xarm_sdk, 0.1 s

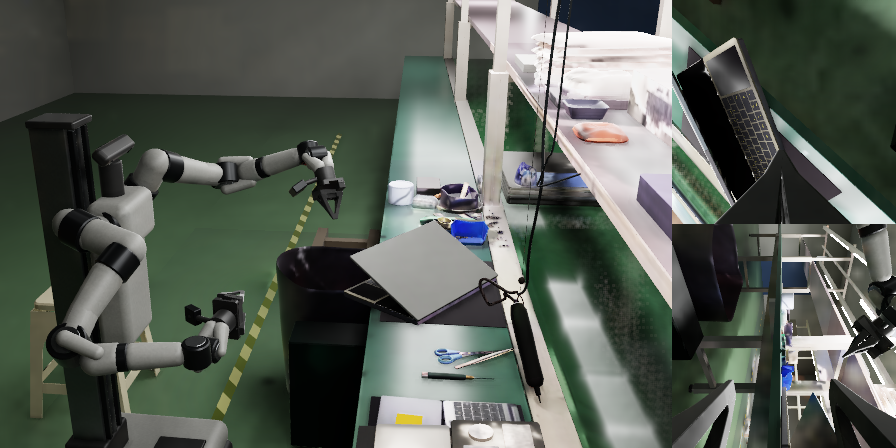R 388 -107 4, 17 99 1, 0 0 100, 59. L 594 157 160, 29 -49 -82, -41 71 -57, 0. Base. Camera 845 -1736 832, -12 93 -34, 99 13 0
right.set_servo_cartesian([388.5, -107.0, 4.2, 89.7, 0.0, 170.4])
right.set_gripper_position(558)
left.set_servo_cartesian([593.7, 156.8, 160.4, -145.0, 0.1, -149.5])
left.set_gripper_position(0)
base.move(0.0, 0.0, 0.0)

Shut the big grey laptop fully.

right.set_servo_cartesian([388.5, -107.1, 4.2, 89.7, 0.0, 170.5])
right.set_gripper_position(566)
left.set_servo_cartesian([593.7, 156.9, 160.5, -145.0, 0.1, -149.5])
base.move(10.7, 0.0, 0.0)
